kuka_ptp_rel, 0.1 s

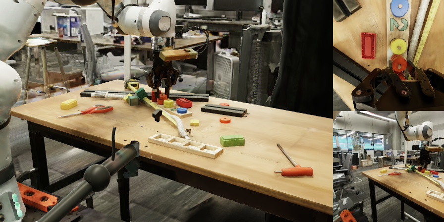R joints -5 37 7 -85 -4 121 -66, 711 13 49, 0 0 -100, -93 36 0, 35. Camera -446 -809 437, 78 54 -30, 57 -82 0

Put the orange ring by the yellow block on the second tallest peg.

PTP_REL {A1 0.02, A2 -0.08, A3 0.01, A4 -0.10, A5 0.00, A6 0.01, A7 0.03}
GRIP(12.4)
